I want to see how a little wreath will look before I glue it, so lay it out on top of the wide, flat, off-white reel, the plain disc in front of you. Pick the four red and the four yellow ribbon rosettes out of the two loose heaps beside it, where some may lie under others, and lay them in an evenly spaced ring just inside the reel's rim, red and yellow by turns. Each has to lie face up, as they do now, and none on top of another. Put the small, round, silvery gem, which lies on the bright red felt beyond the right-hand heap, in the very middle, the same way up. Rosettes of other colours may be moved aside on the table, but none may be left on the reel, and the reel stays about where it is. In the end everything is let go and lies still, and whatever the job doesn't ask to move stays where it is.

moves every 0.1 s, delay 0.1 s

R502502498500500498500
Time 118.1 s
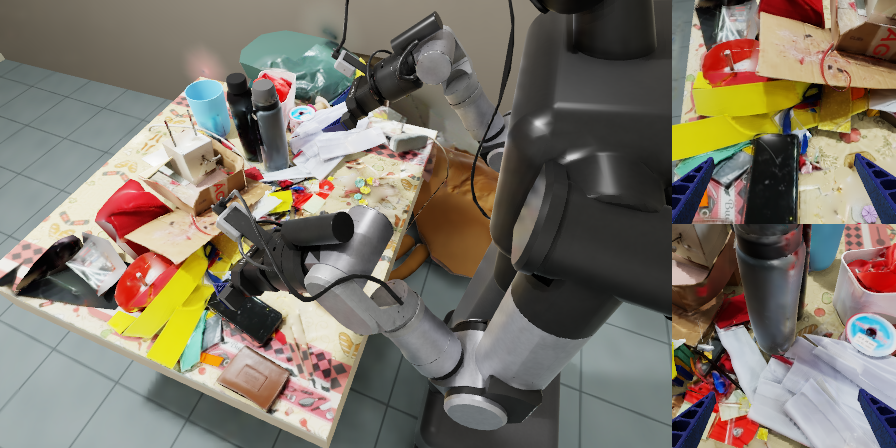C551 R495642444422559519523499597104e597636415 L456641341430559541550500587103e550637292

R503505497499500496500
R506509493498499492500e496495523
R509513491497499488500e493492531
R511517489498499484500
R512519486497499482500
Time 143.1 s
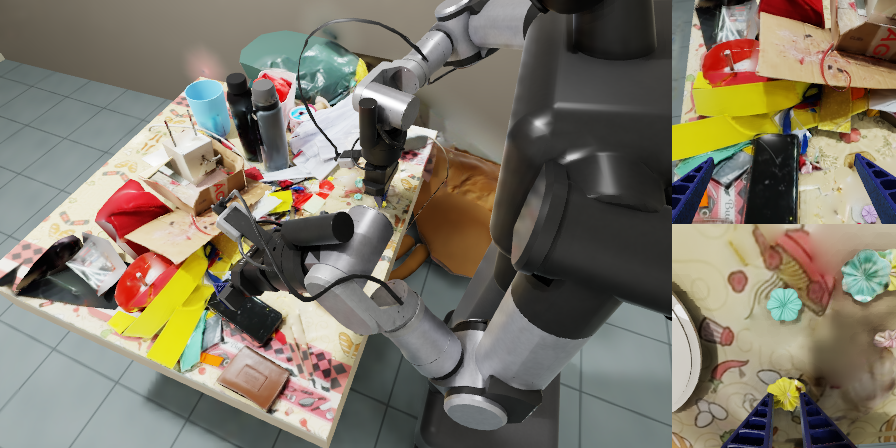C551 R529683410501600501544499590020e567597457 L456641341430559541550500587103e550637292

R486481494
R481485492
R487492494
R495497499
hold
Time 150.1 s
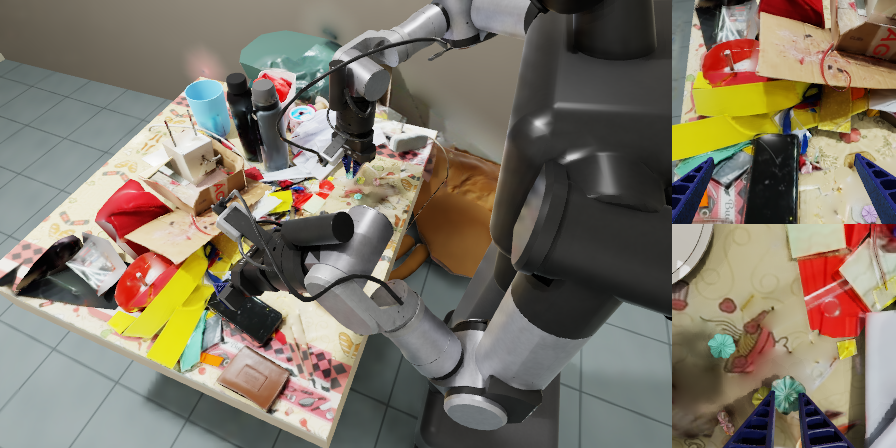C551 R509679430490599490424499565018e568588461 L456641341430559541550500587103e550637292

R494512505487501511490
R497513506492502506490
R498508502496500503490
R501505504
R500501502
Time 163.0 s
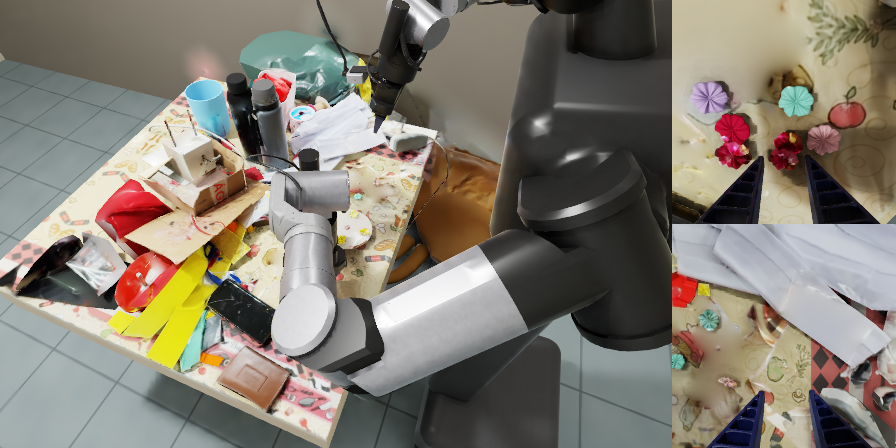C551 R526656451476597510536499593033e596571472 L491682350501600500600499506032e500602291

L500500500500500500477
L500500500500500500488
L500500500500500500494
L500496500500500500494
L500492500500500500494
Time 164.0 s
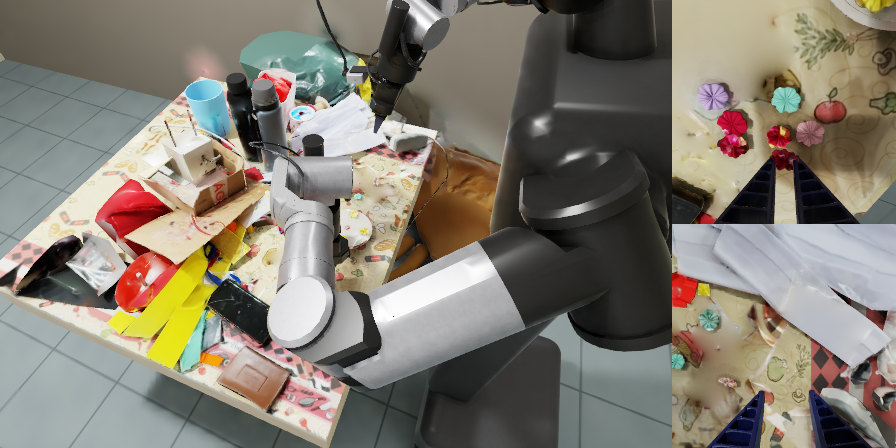C551 R526656451476597510536499593033e596571472 L492677352501600499600499507015e499600293

L501497503
hold
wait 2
L504499507500497500490
L508498514500494500490
L516498528500490500490
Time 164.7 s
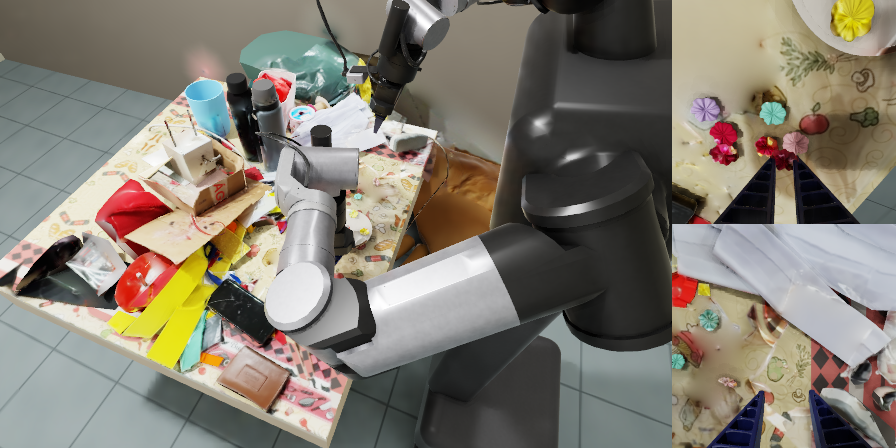C551 R526656451476597510536499593033e596571472 L495675357501600500600499510015e498599298

L520499536500485500490
L526499545500483500490
L528500547500482501490e509499548
L528500547500483500490e510495547
L525500544500483500490
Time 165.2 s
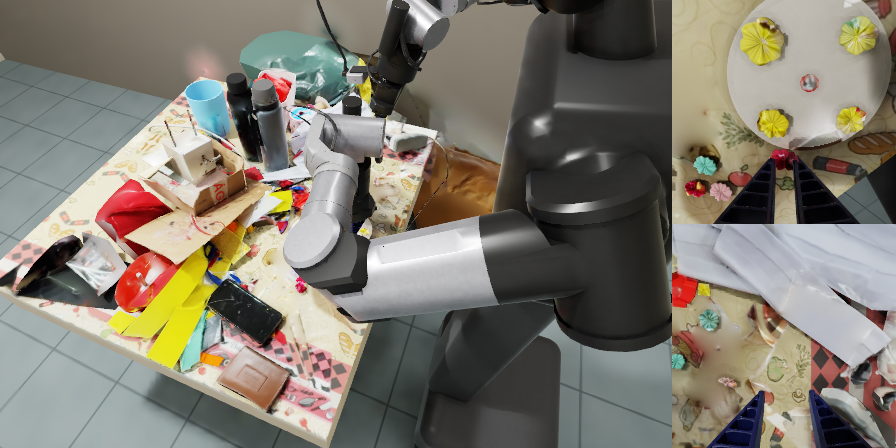C551 R526656451476597510536499593033e596571472 L507674376501600501593499536015e501602315

L520503536500486500490
L516506528500489500490
L507508515500493501490e505493517
L502510506e500491508
L496507500
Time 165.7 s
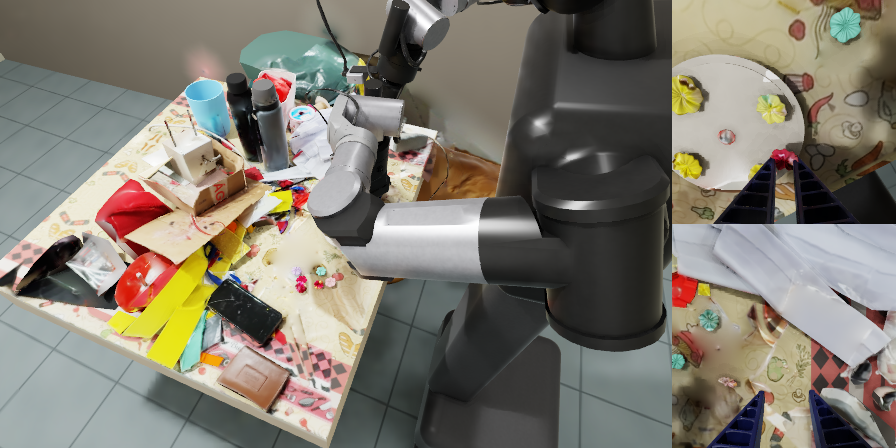C551 R526656451476597510536499593033e596571472 L517677393501600501583499556015e507601332

L498504499
hold
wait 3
L500500500500500500516
L500500500500500500516
L500500500500500500512
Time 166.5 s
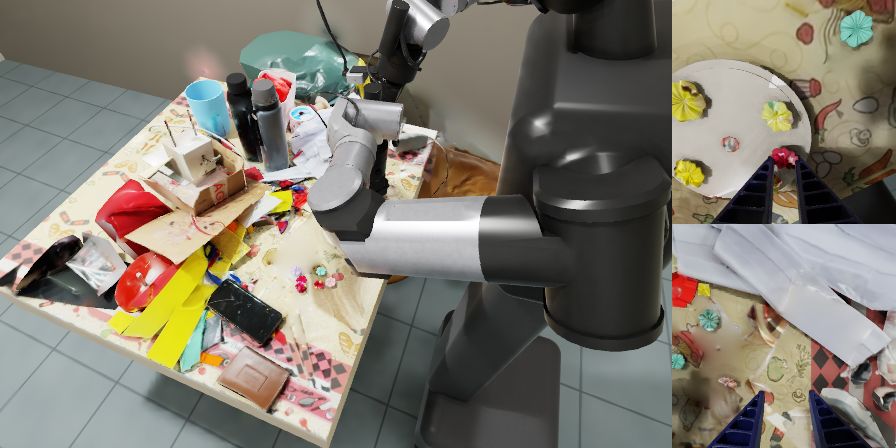C551 R526656451476597510536499593033e596571472 L517678393500600501583499556023e507600332

hold
L500494500
L499489499
L491489491500503500500e488486491
L484492482500505500500e484486483
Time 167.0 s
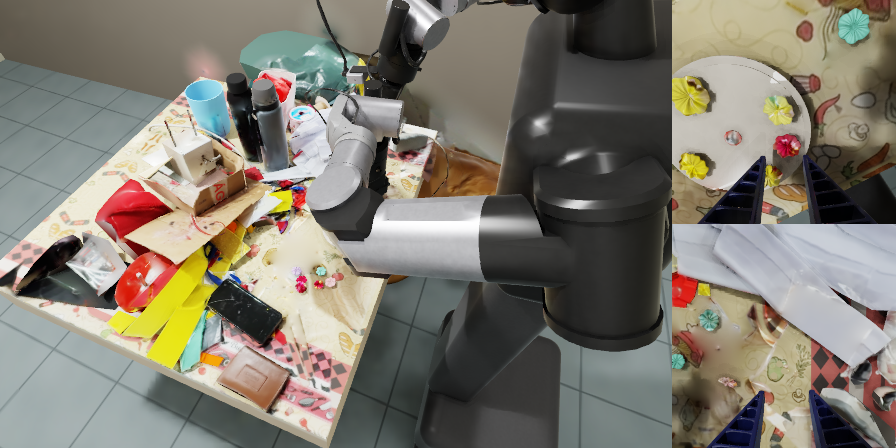C551 R526656451476597510536499593033e596571472 L517677392500600500583499556029e506599332

L473496470500507501500
L471498464500508500500
L466500457500509500500
L464500455500511499500
L463501454500510499500
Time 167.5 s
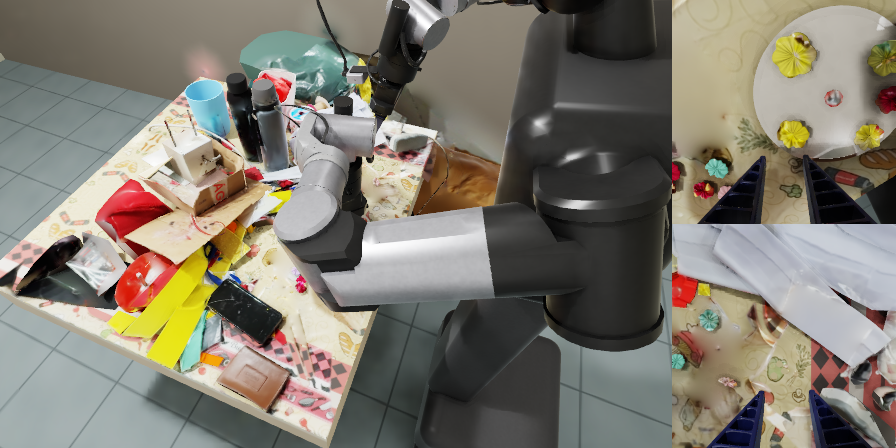C551 R526656451476597510536499593033e596571472 L503675377500600500590500544029e498594316

L464501456500509500500
L468501461500508500500
L472501466500507500500e501500468
L480500476501505500500e502502477
L487500483500503500500
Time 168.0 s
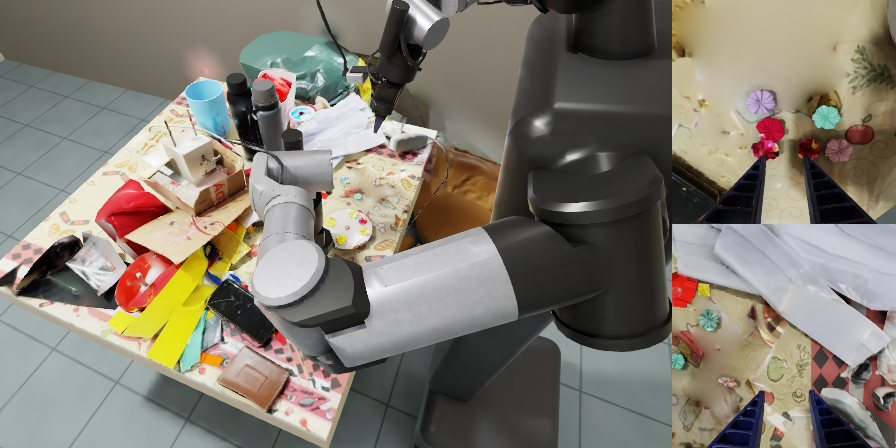C551 R526656451476597510536499593033e596571472 L484676353500600500597500526029e495591296

L494499493
L498500498
hold
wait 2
L500505500
L501511500
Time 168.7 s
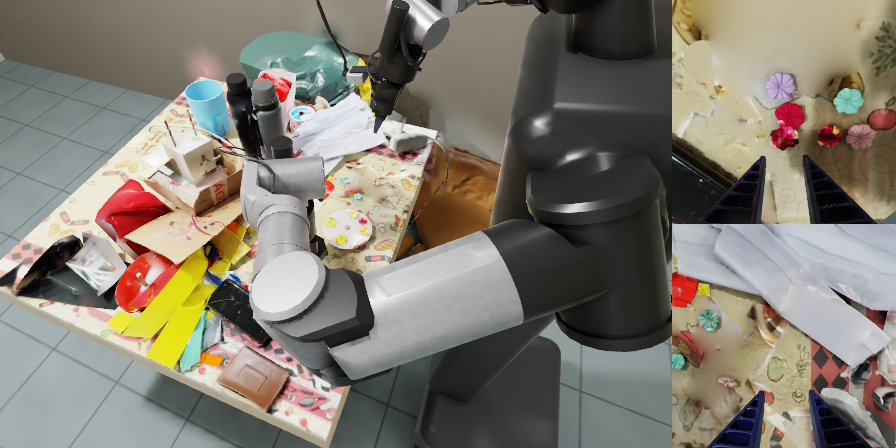C551 R526656451476597510536499593033e596571472 L481676351500600500597500524029e495591293

L501516500
L501518500
L501512499
L501507499
L500503501
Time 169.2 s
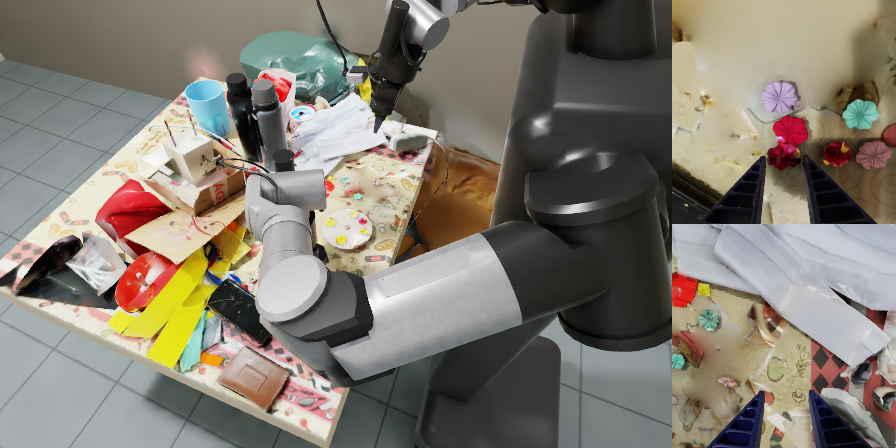C551 R526656451476597510536499593033e596571472 L481683350500600500597500524029e496594294

hold
hold
hold
hold
L500500500500500500481
L500499500500500500481
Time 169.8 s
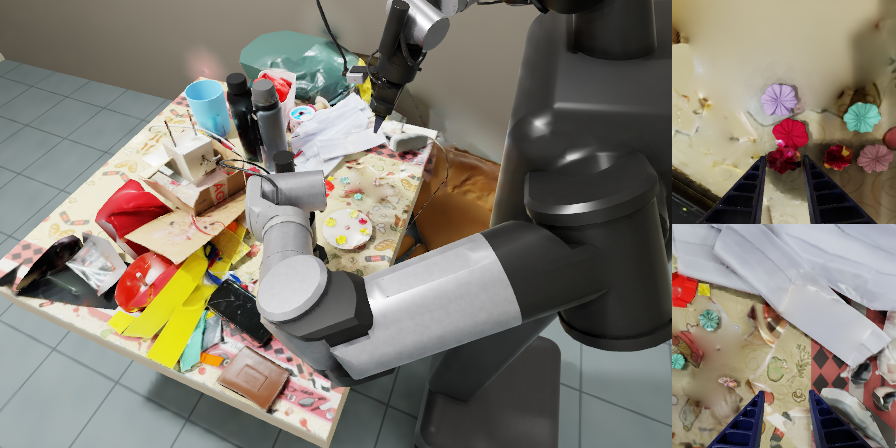C551 R526656451476597510536499593033e596571472 L482683350500600500597500524025e496594294

L500499500500500500489
L500499500500500500493
L500495500500500500493
L500491500500500500493
L501484504
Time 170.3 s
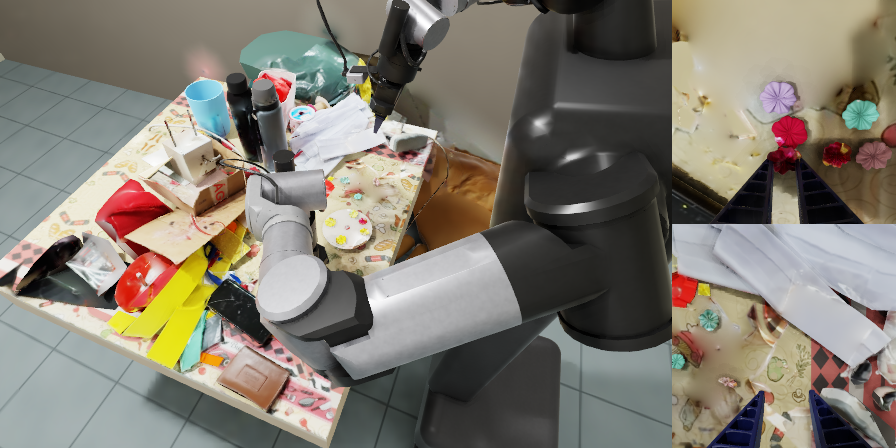C551 R526656451476597510536499593033e596571472 L482682350501600499597500524018e496594294

L502481506
L505483513
L507486518
L506492514
L501497505
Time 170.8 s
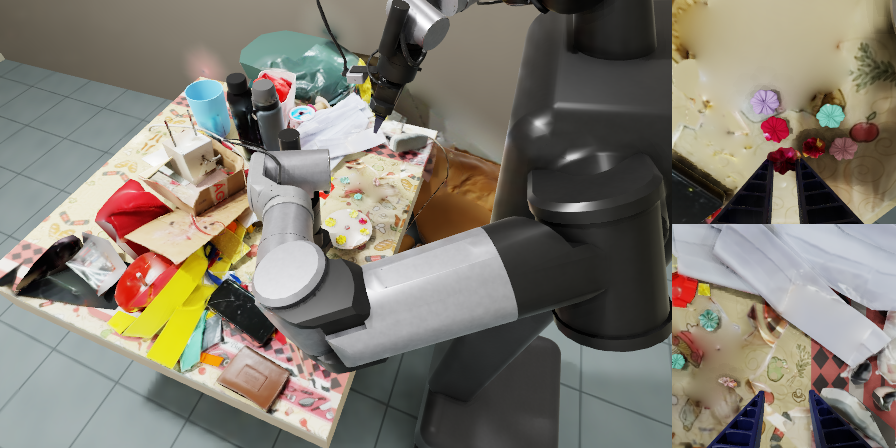C551 R526656451476597510536499593033e596571472 L484676355500600499597500524018e495591297

hold
hold
L506499512500496500490
L511499523500492500490
L519498541501487500490
L522499552501482500490
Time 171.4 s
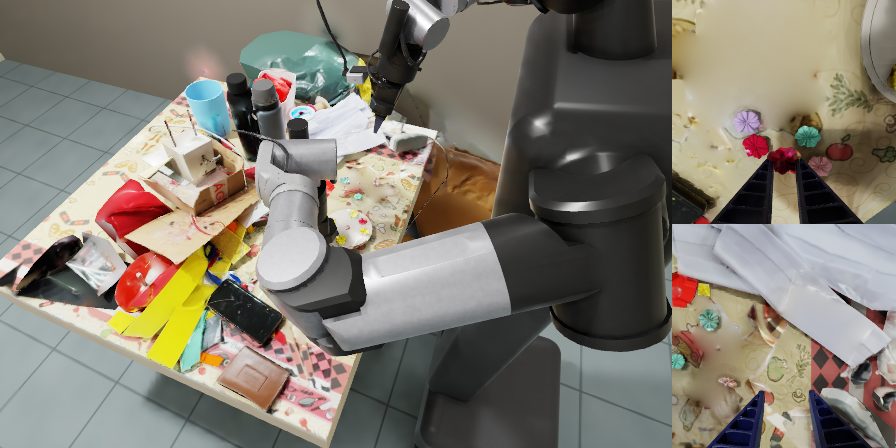C551 R526656451476597510536499593033e596571472 L488675363501600500594500533018e495593304

L524500554501484500490
L520503548500484500490
L512507530500490500490
L505510513500496500490
L500509503
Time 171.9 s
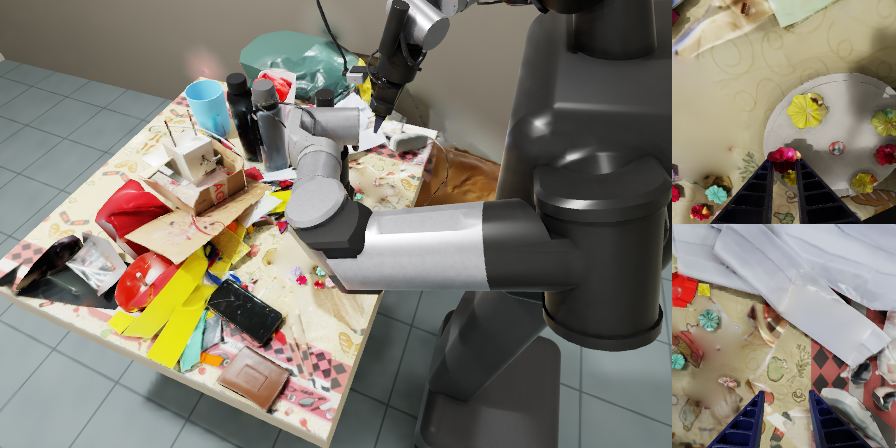C551 R526656451476597510536499593033e596571472 L498676384501600501584499554018e501596323

L501506501
L499503500
hold
hold
hold
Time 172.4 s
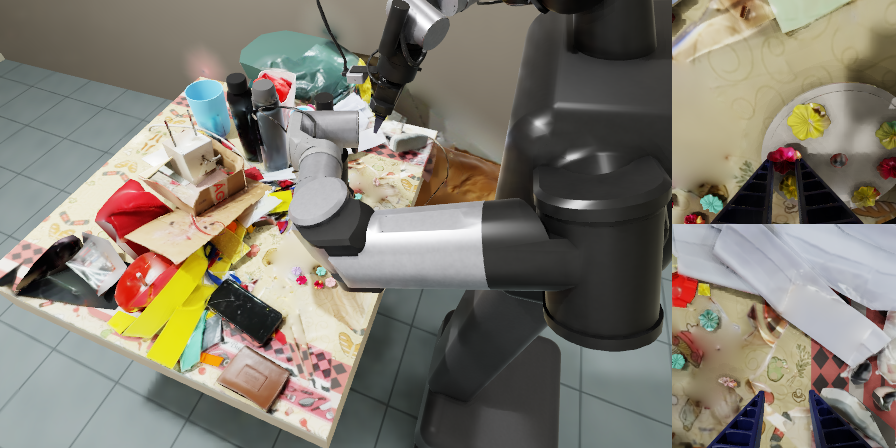C551 R526656451476597510536499593033e596571472 L497679385501600501583499556018e502597325

L501500500500500500514
L500500500500500500513
L500500500500500500510
hold
L500495499
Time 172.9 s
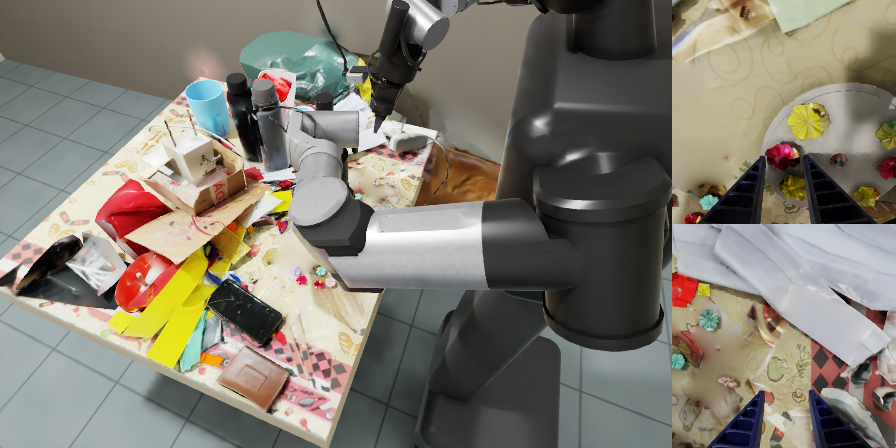C551 R526656451476597510536499593033e596571472 L498679385501600501583499556029e502597325

L500491499
L493489489
L487490478
L479495463
L477498456
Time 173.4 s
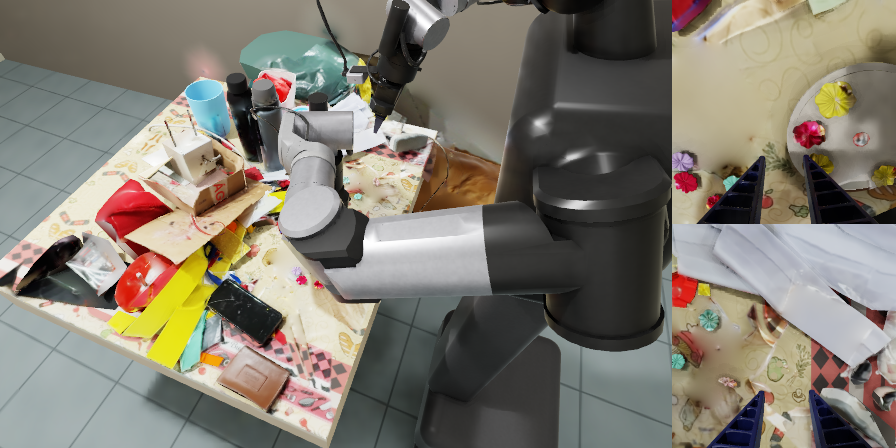C551 R526656451476597510536499593033e596571472 L495675380500600500583499556030e499595320

L475500454
L477501457
L483501467
L488501476
L495500490
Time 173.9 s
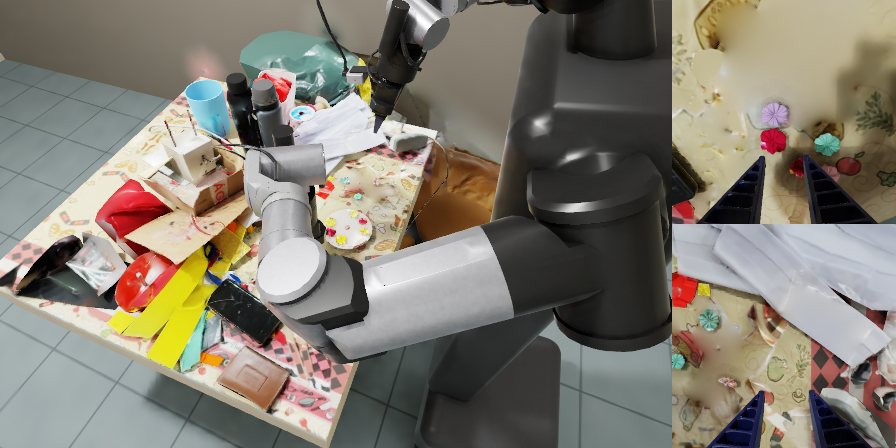C551 R526656451476597510536499593033e596571472 L483676357501600500583499556030e495593299

L498499497
L500499501
L500499501
hold
hold
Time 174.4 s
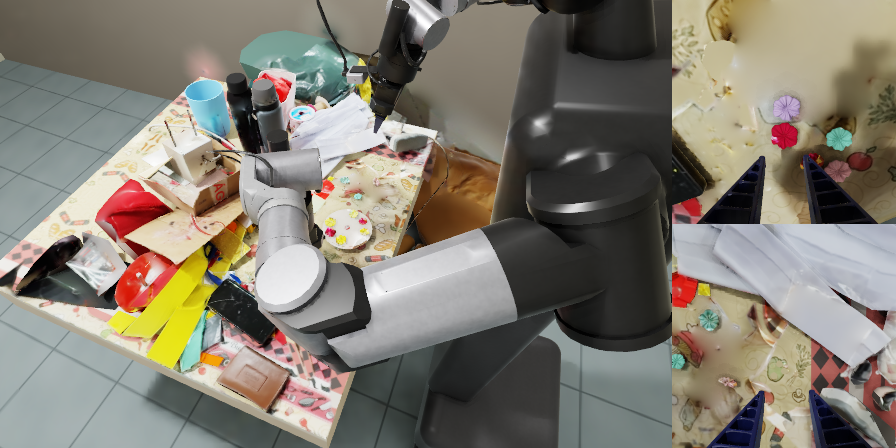C551 R526656451476597510536499593033e596571472 L482676355501600501583499556030e495593297

L500506500
L500513500
L501518499
L501519499
L501514499
L500509498
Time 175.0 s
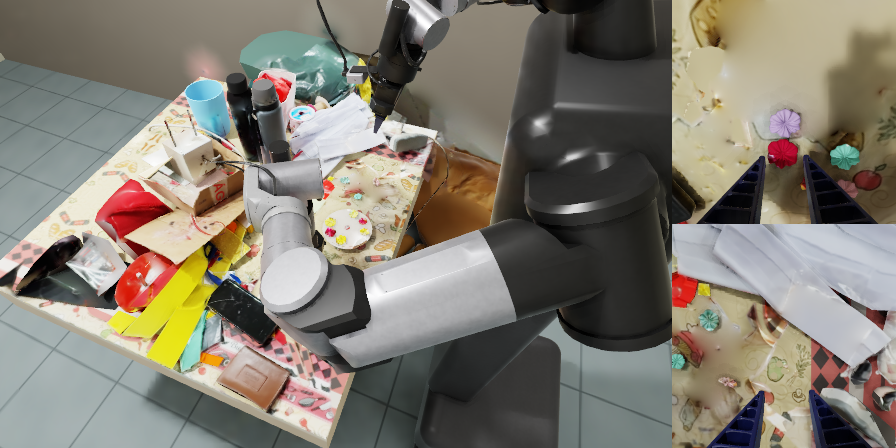C551 R526656451476597510536499593033e596571472 L482682356501600501583499556030e496596298

L499504499
L500502499
hold
hold
L500501499499500500480
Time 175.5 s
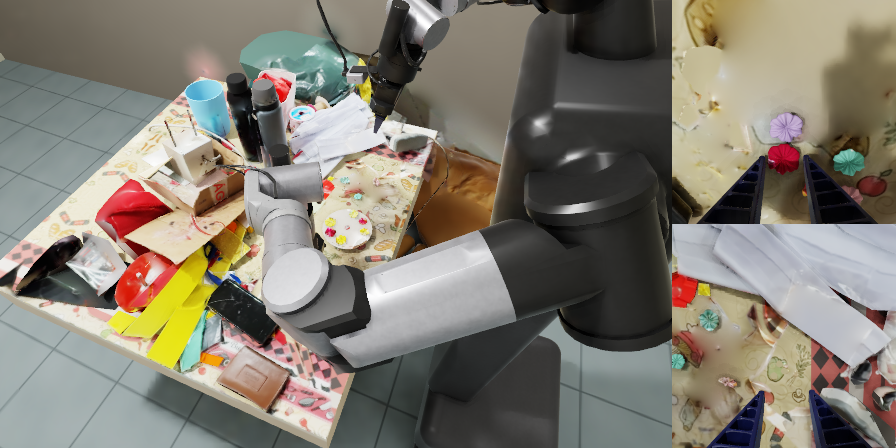C551 R526656451476597510536499593033e596571472 L482683356501600501583499556030e497597298

L500501499499500500480
L500500499500500500489
L500500500500500500494
L500495500500500500494
L500491500500500500494
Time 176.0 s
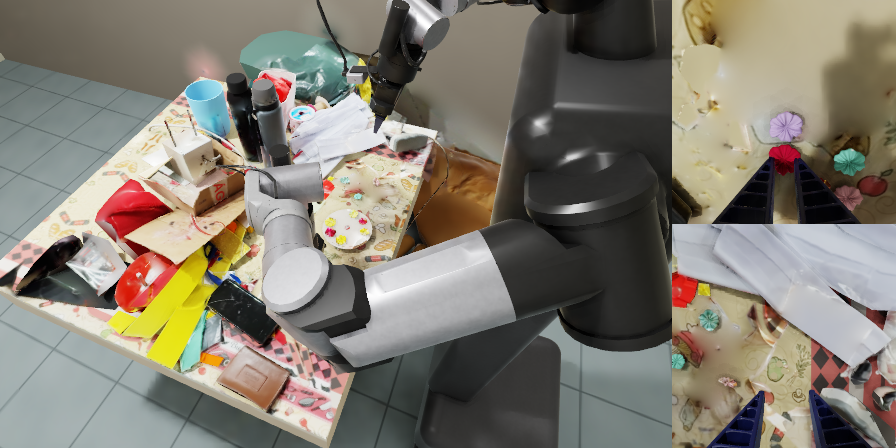C551 R526656451476597510536499593033e596571472 L482683355501600500583499556016e497596298

L501484503500500500504
L502480506
L505482514
L508486518
L507492513
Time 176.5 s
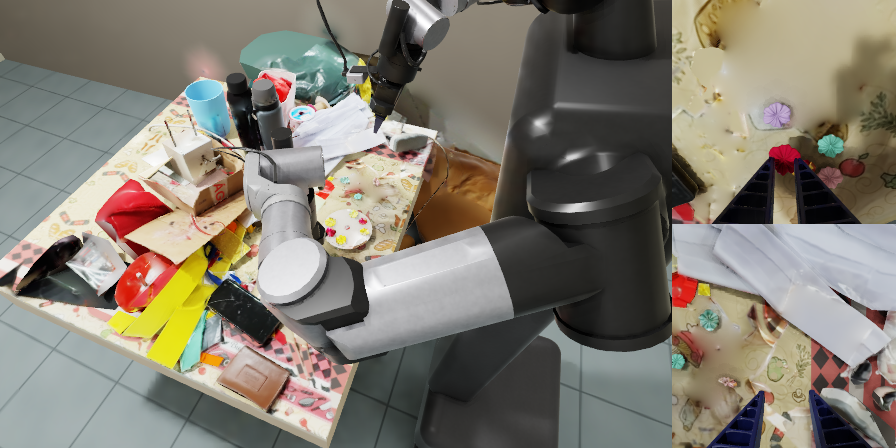C551 R526656451476597510536499593034e596571472 L483676358501600500583500556016e495594300

L502496505
hold
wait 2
L504499508500494500500
L507499515500489500500
L513499527501480500500
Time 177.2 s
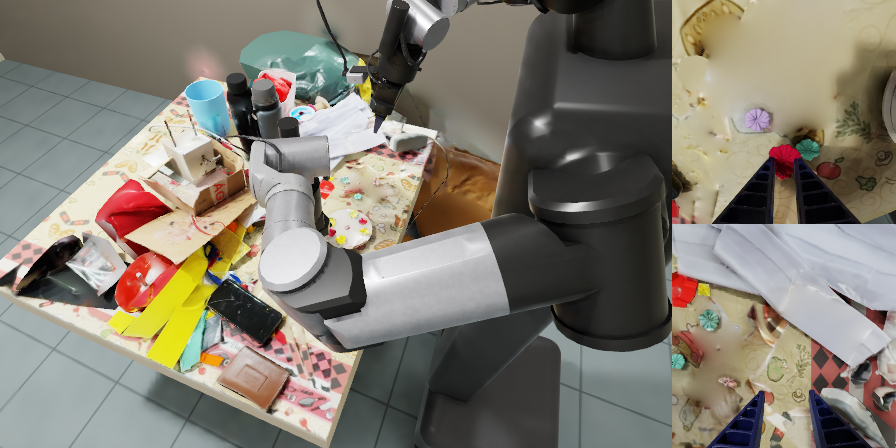C551 R526656451476597510536499593034e596571472 L485675362501600500581499559016e495594303

L516499536500471501500
L521499545500467500500
L522500549500464500500
L522500547500464500500
L521500545500466500500
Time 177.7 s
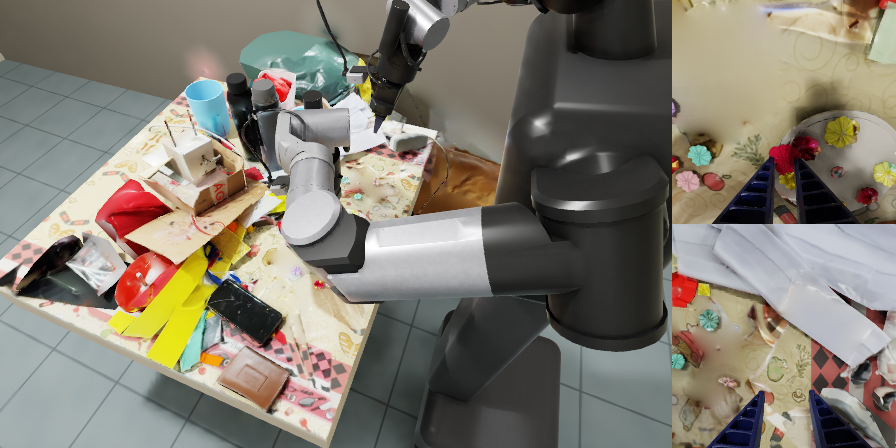C551 R526656451476597510536499593034e596571472 L496675384501600501532499595016e501597321

L516503536500472500500
L513507529500478500500
L505510515500488500500
L502510505500496500500
L498508499
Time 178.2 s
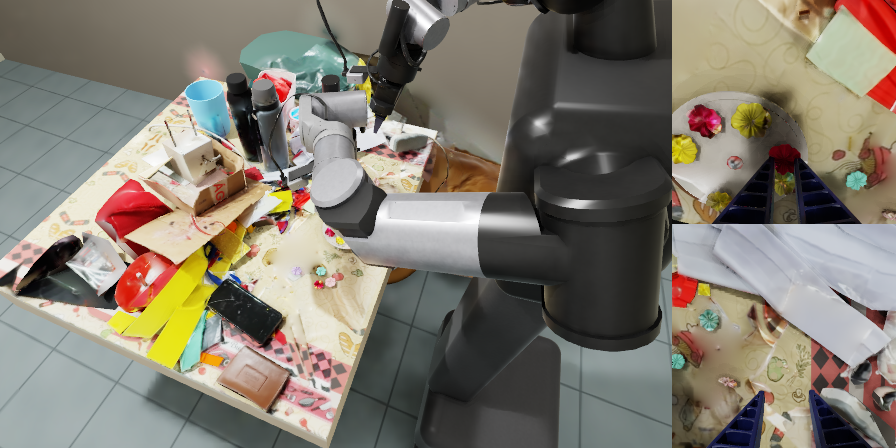C551 R526656451476597510536499593034e596571472 L503677399500600501494499600016e508598336

L500505500e498495501
L499502500e497494501
L496501498
L498501498
hold
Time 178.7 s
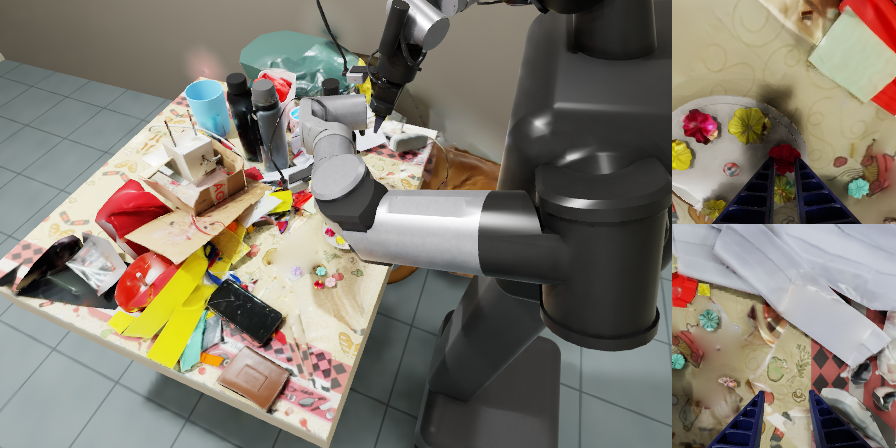C551 R526656451476597510536499593034e596571472 L503679399500600501493499600016e508598336

hold
hold
hold
L500500500500500500514
L500500500500500500514
L500500500500500500510
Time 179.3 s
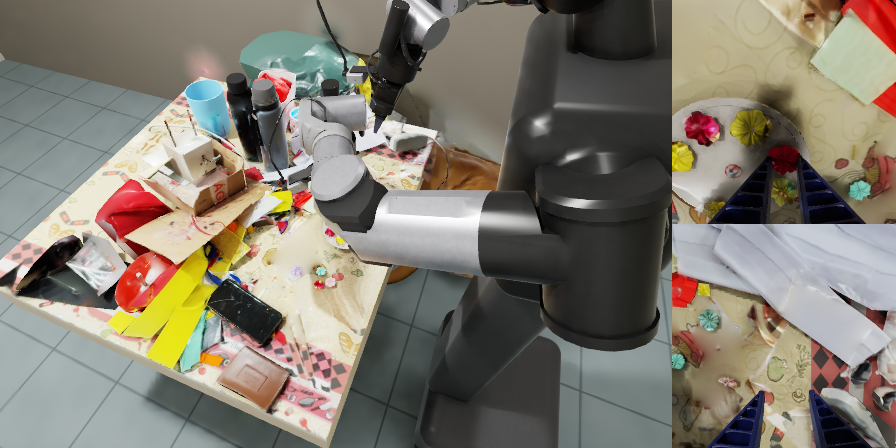C551 R526656451476597510536499593034e596571472 L503679399500600501493499600024e508597336

hold
L499493498
L499487496e491490495
L496488484500502500500e484491482
L491493471500505501500
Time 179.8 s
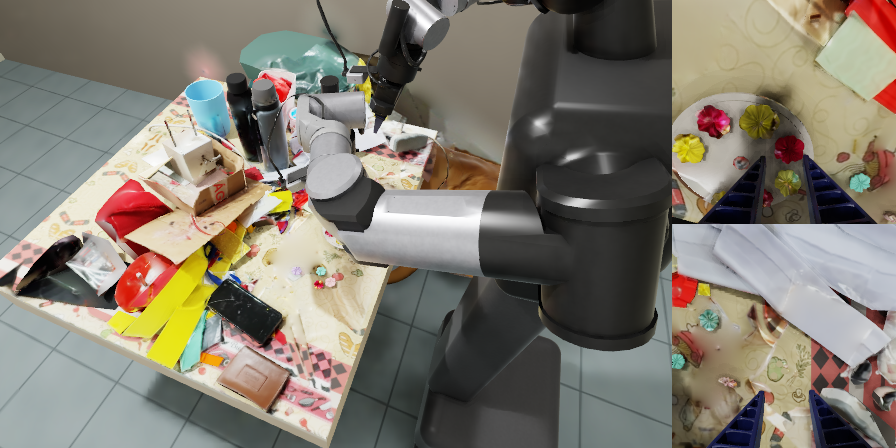C551 R526656451476597510536499593034e596571472 L503676397501600501493499600029e506596332

L489498455500505500500
L490499448500506500500
L488501443500507500500
L488501442500508499500
L489502446500506499500
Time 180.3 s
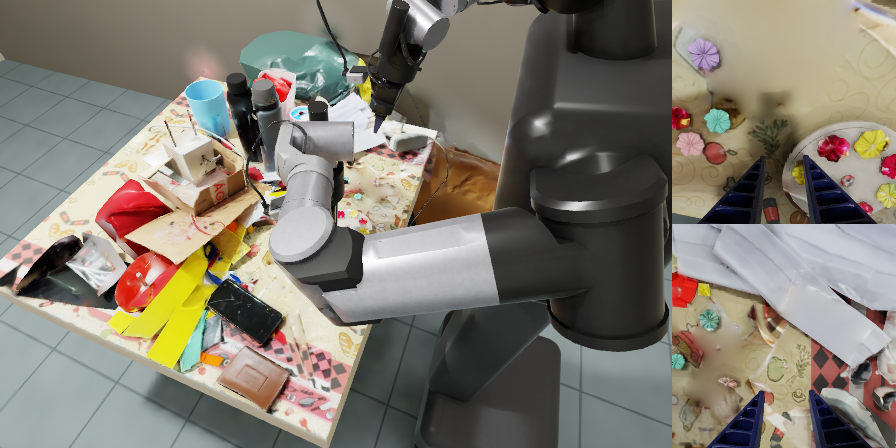C551 R526656451476597510536499593034e596571472 L495675372500600501503499600029e497595310

L490502453500505500500e501503454
L494501467500504500500e504504467
L496501477
L498499490
L499499498
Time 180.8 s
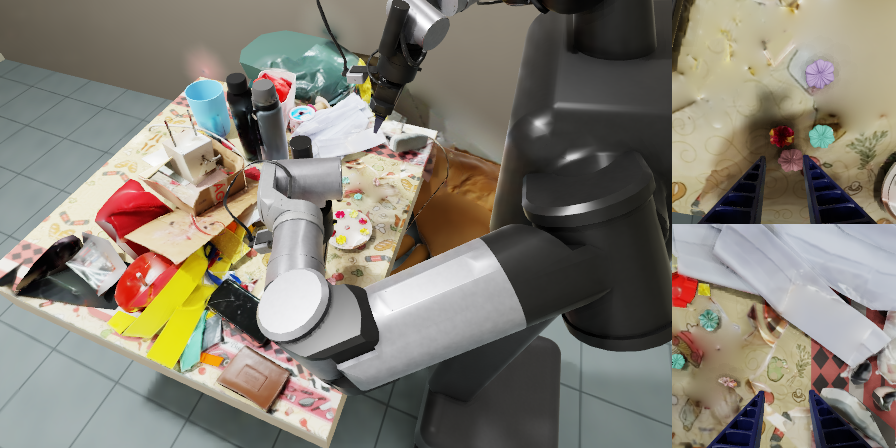C551 R526656451476597510536499593034e596571472 L491676353500600500510500600029e497595291

L501499502
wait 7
L500506501
L500513501
L500519499
L500520498
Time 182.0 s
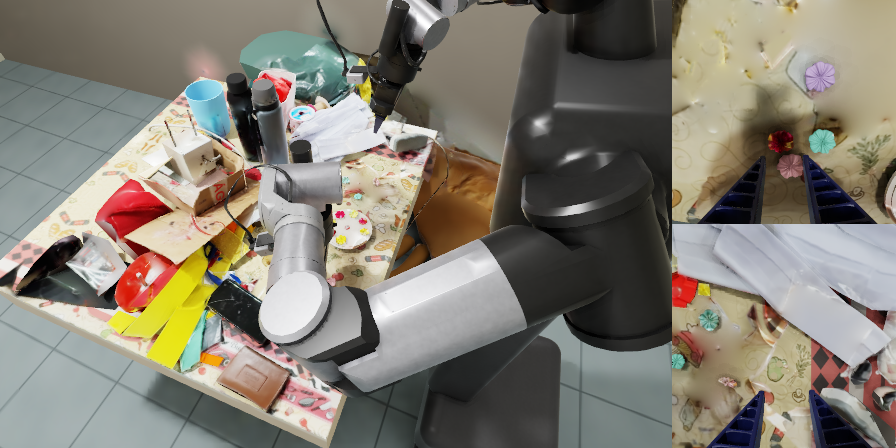C551 R526656451476597510536499593034e596571472 L491678354500600501510499599029e497596291

L500514498
L500508497
L499504498
L499502498
hold
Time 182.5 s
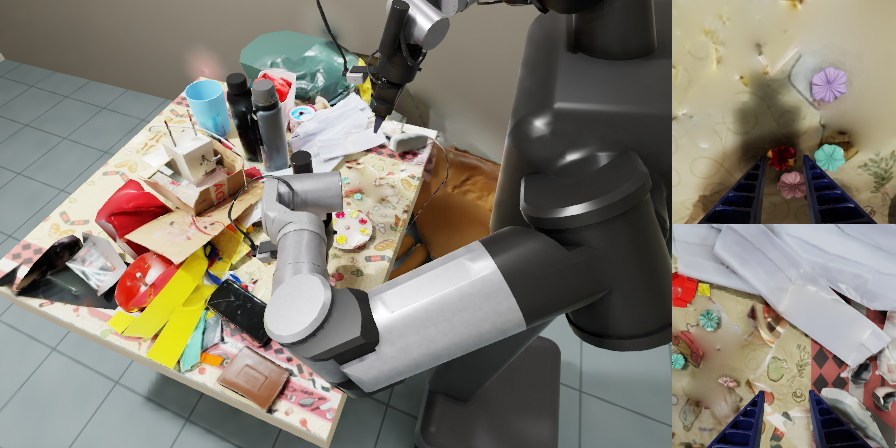C551 R526656451476597510536499593034e596571472 L492683353500600501510499599029e498599292

hold
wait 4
L500500500500501500479
L500500500500501500479
L500500500500500500489
hold
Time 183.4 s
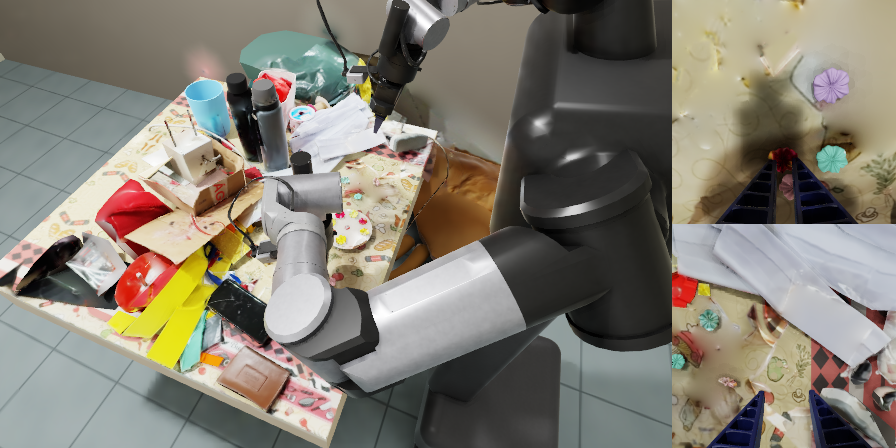C551 R526656451476597510536499593034e596571472 L491684353500600501511499599013e498598291

L500495500
L500490500
L501483503
L503480506
L508482512
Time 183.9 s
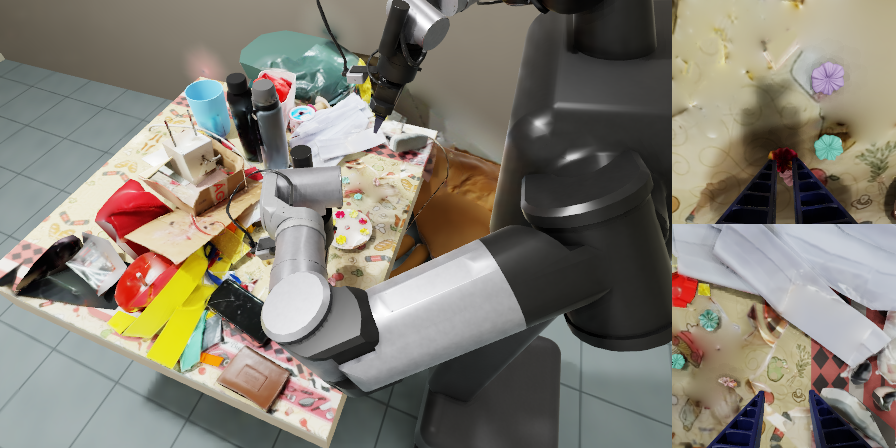C551 R526656451476597510536499593034e596571472 L492679353500600500510500599013e497597292

L512486516
L510492513501501499504
L503496505
L500499501500500500490
hold
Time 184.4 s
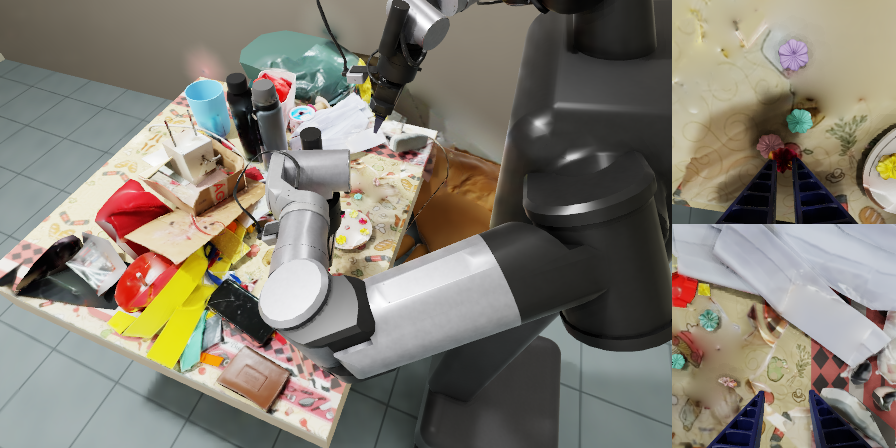C551 R526656451476597510536499593034e596571472 L495675358500600501510499599013e497596295

L500499500500500500504
L507499509500499500500
L514498518500496500500
L524499532500494500500
L530500539500492500500
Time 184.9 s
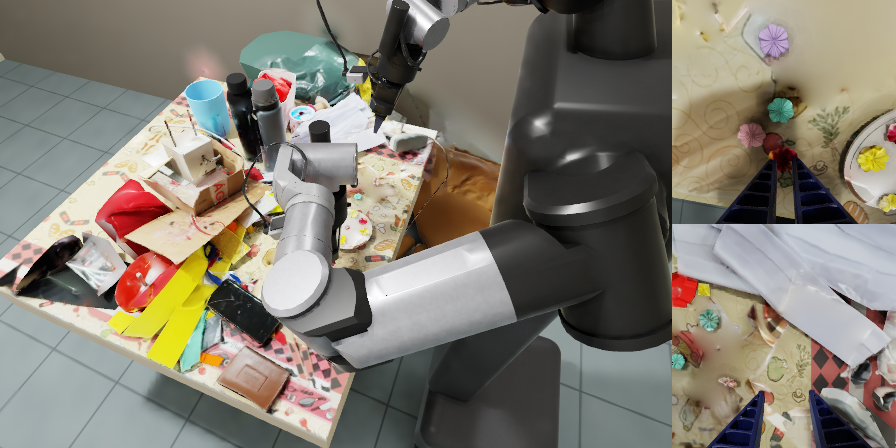C551 R526656451476597510536499593034e596571472 L499674363500600501505499600013e497597300

L532502540500492500500
L527505536500493500500
L517509522500496500500
L507512509
L501509501
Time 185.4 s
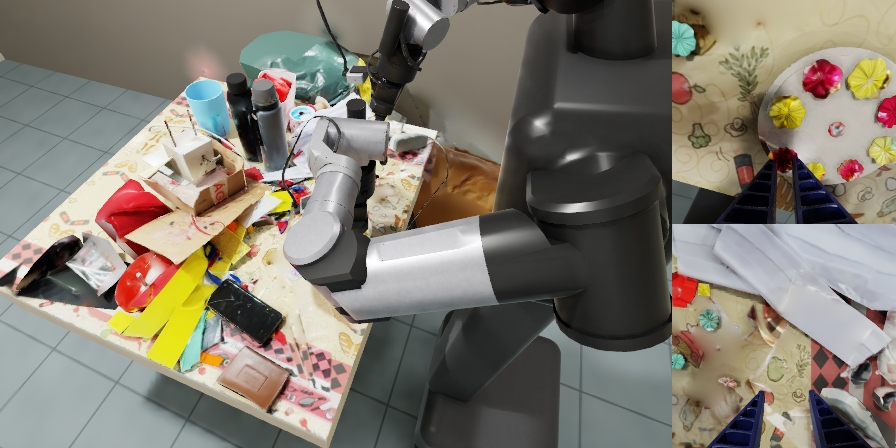C551 R526656451476597510536499593034e596571472 L512677380500600501494499600013e501601315

L502505500
L500503500
L501502500
hold
hold
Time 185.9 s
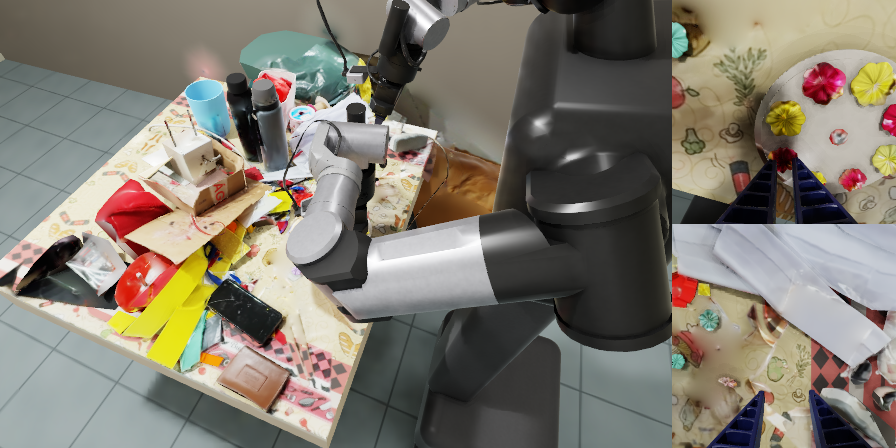C551 R526656451476597510536499593034e596571472 L512679380500600501494499600013e502602316

L501501500500499500524
L501500500500499500524
L501499500500500500515
hold
L500483500500506503500
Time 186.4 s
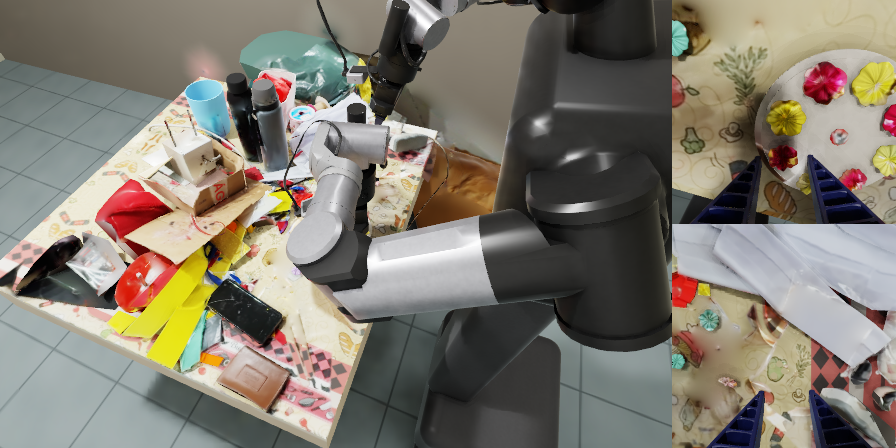C551 R526656451476597510536499593034e596571472 L512679380500600501493499600035e501601316

L499467501501512506500
L496456504502521510500
L495453503502527513500e485462505
L496469503503523511500e488467503
L496488502502518509500
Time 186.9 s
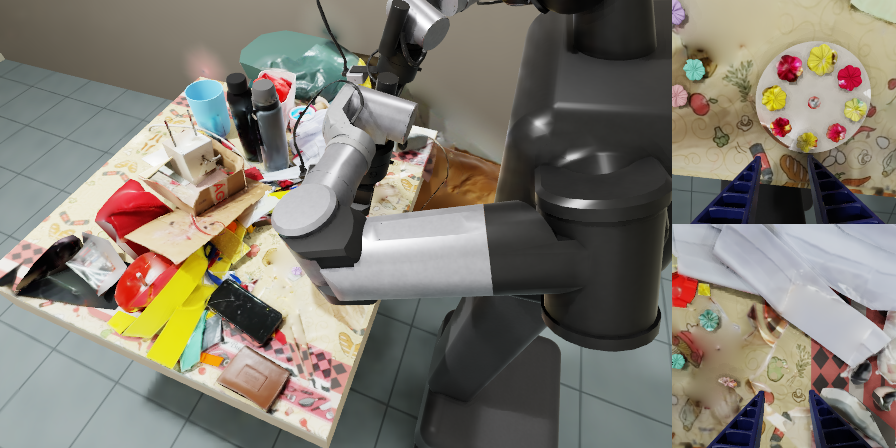C551 R526656451476597510536499593034e596571472 L511662381486599505525498597035e497592318

L498498500500509505500
hold
hold
hold
hold
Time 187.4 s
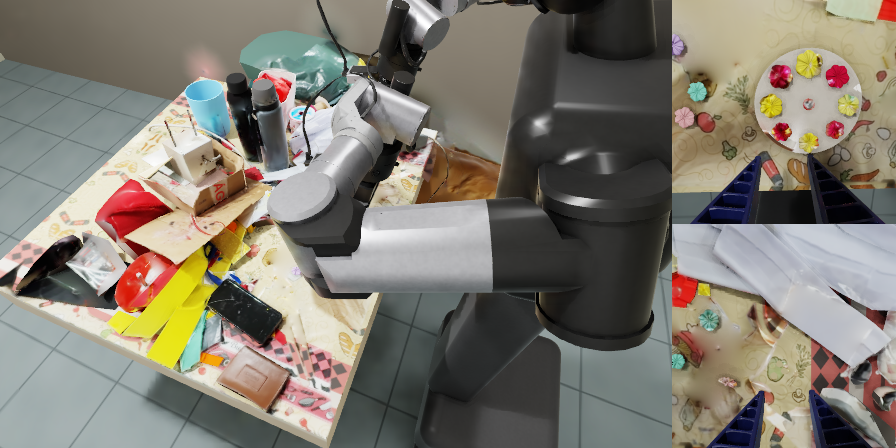C551 R526656451476597510536499593034e596571472 L510660381481598508536499593035e496588318

hold
hold
hold
hold
hold
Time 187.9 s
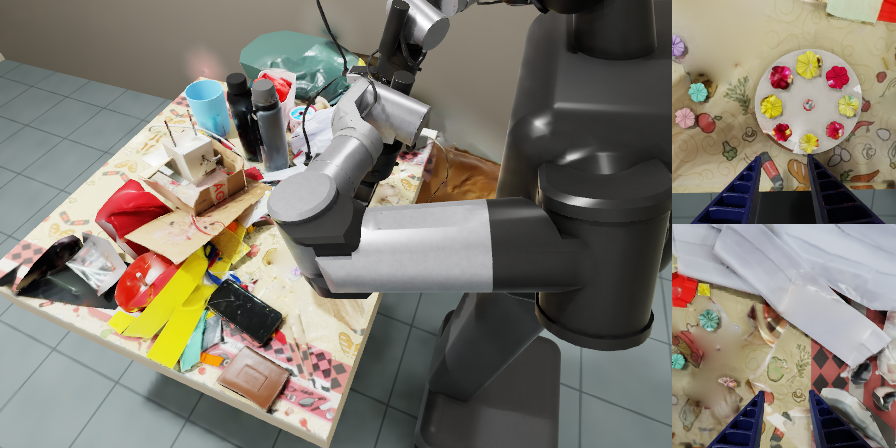C551 R526656451476597510536499593034e596571472 L510660381481598508536500593035e496588318

hold
hold
hold
hold
hold
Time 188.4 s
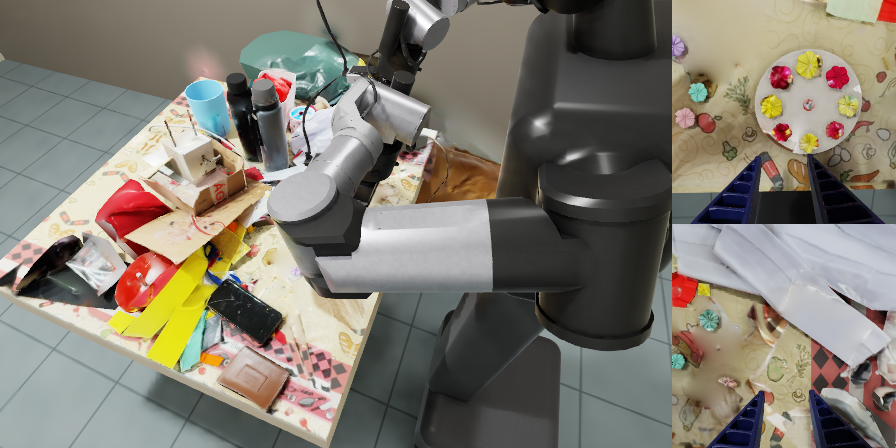C551 R526656451476597510536499593034e596571472 L510660381481598508536500593035e496588318

done
